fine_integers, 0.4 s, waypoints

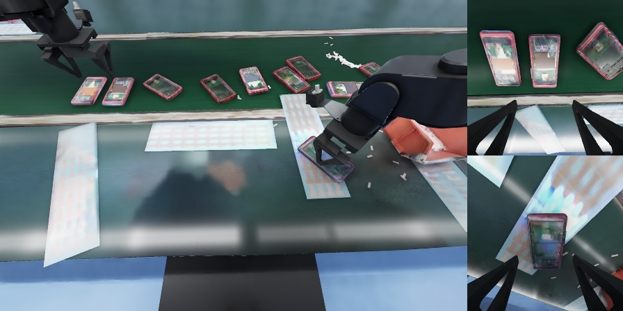R 427 -193 48, 0 0 -100, 66 -75 0, 85. L 635 390 93, 0 0 -100, 0 -100 0, 85. Base. Camera 220 27 385, 50 0 -87, 0 -100 0
42721,-19299,4836,29402,11026,-6,8486,63544,39041,9348,31385,-12,37,8526,0,0,0

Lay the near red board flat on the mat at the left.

43121,-19499,4836,29495,10906,287,8510,63540,39037,9278,31314,-17,69,8609,0,0,-4
